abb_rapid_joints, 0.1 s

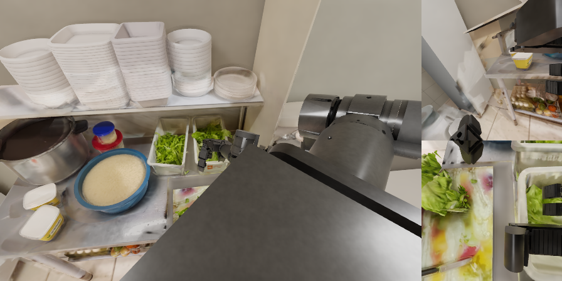R joints -109 77 -106 111 136 58 85, 403 -465 144, 4 58 -81, -28 79 55, 117, tips -60 -31 151, -98 -163 147, -75 -184 143, -5 -90 64. L joints -89 -73 -125 74 -69 -108 4, 437 390 193, 80 33 -50, 32 -94 -11, 129, tips -62 47 147, -94 191 126, -74 219 119, -11 105 32. Torso joints 353. Base. Head -48 48. Camera 36 -44 893, 43 -53 -73, -77 -64 1
T_ROB_R: MoveAbsJ [-109.0,76.6,-105.8,110.9,136.2,58.4,85.5], vmax, fine, tool0;
T_ROB_R: g_MoveTo 117.0;
T_ROB_R: Set_thumb [-59.6,-30.9,151.3];
T_ROB_R: Set_index [-98.1,-162.9,146.9];
T_ROB_R: Set_middle [-74.6,-184.2,143.1];
T_ROB_R: Set_ring [-5.5,-89.9,63.9];
T_ROB_L: MoveAbsJ [-88.8,-73.0,-124.6,74.1,-69.4,-108.0,3.7], vmax, fine, tool0;
T_ROB_L: g_MoveTo 129.0;
T_ROB_L: Set_thumb [-61.6,47.1,146.7];
T_ROB_L: Set_index [-94.4,191.4,126.3];
T_ROB_L: Set_middle [-73.6,218.6,119.1];
T_ROB_L: Set_ring [-11.1,104.9,32.4];
Set_torso [353.0];
Set_base [0.0,0.0,0.0];
Set_head [-48.0,48.1];

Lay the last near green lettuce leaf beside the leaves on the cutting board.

T_ROB_R: MoveAbsJ [-106.2,78.3,-108.6,111.9,135.4,66.0,79.9], vmax, fine, tool0;
T_ROB_R: g_MoveTo 120.3;
T_ROB_R: Set_thumb [-59.5,-31.1,151.3];
T_ROB_R: Set_index [-97.7,-162.2,147.0];
T_ROB_R: Set_middle [-74.1,-183.5,143.3];
T_ROB_R: Set_ring [-5.5,-89.8,63.8];
T_ROB_L: Set_index [-94.7,191.9,126.1];
Set_head [-47.8,48.0];
